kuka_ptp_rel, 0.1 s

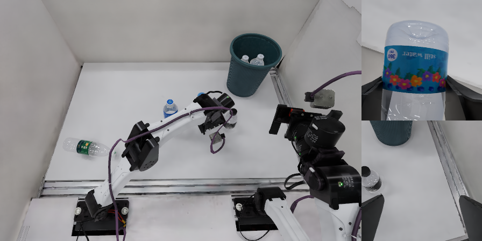R joints 2 36 64 -49 18 0, 203 -345 336, 91 -27 -31, -24 -96 12, 93. L joints -57 140 133 -62 -19 104, 385 -109 117, 46 -9 -88, -33 90 -27, 57. Camera -108 11 854, 52 -2 -86, -2 -100 1

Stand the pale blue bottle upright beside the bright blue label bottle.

R: GRIP(93.2)
L: PTP_REL {A1 -0.36, A2 1.11, A3 -0.48, A4 0.46, A5 -1.09, A6 0.73}
L: GRIP(16.1)
